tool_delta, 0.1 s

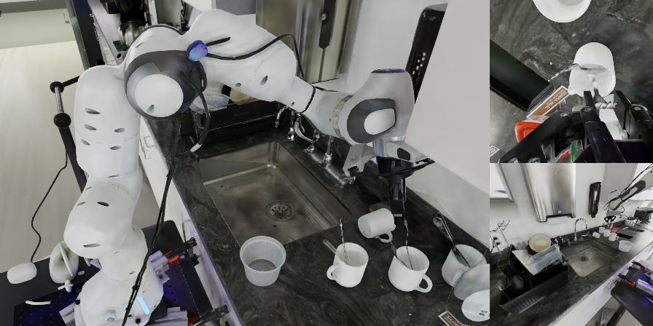R 368 580 589, 22 94 -25, 39 15 91, 22. Camera 780, 0 59 81, 100 0 0

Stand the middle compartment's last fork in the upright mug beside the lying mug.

R497502523496500498478
